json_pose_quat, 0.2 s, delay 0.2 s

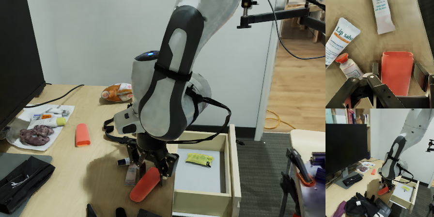R 488 -99 9, -1 0 -100, -96 30 1, 57. Camera 315 563 631, 18 -84 -51, -98 -21 0
{"arm": {"position": [0.488, -0.099, 0.009], "rotation": [0.002, 0.594, -0.805, -0.004], "gripper": 0.057}}

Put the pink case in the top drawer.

{"arm": {"position": [0.487, -0.099, 0.011], "gripper": 0.013}}
